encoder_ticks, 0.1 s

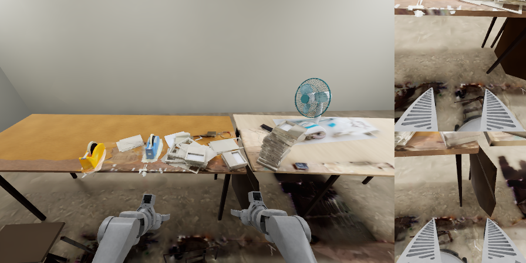R joints -67 2 0 -110 0 -59 -1, 472 -212 -28, 54 1 -84, -1 -100 -2, 108. L joints 68 1 1 -109 -1 60 -1, 454 219 -41, 52 -2 -86, -4 -100 1, 107. Base. Camera 63 27 758, 81 0 -59, 1 -100 1
1280,2076,2043,801,2042,1376,2038,108,2826,2063,2063,806,2042,2726,2040,107,0,0,2048

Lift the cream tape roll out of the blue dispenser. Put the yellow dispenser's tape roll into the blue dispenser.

1289,2094,2037,748,2036,1341,2019,99,2818,2070,2065,744,2042,2766,2031,98,0,0,2048
